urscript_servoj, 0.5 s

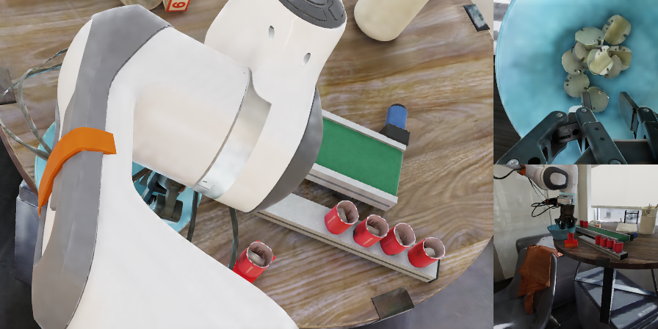R joints -1 14 -18 -102 12 110 83, 584 -151 29, -4 17 -98, 96 -26 -9, 35. Camera 298 0 711, 40 -34 -85, -14 -94 31
servoj([-0.0136, 0.2400, -0.3203, -1.7744, 0.2161, 1.9169, 1.4519])
rq_move(154)

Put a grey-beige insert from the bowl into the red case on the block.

servoj([-0.0032, 0.2131, -0.3196, -1.8047, 0.1967, 1.9282, 1.4605])
